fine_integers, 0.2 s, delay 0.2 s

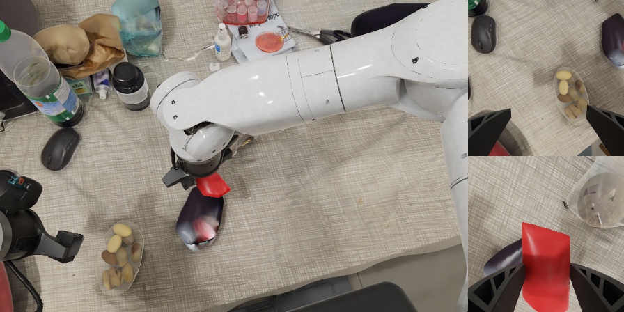R 343 14 116, 0 1 -100, 37 -93 -1, 41. L 293 274 204, 20 -15 -97, -60 -80 0, 89. Camera 101 27 879, 33 -9 -94, -26 -96 0
34318,1439,11621,-30779,-5956,-39,4130,29272,27374,20378,28845,-9566,3613,8935

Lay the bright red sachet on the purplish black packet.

29373,4267,7455,-30604,-7175,18,3518,29252,27380,20362,28856,-9557,3630,8930
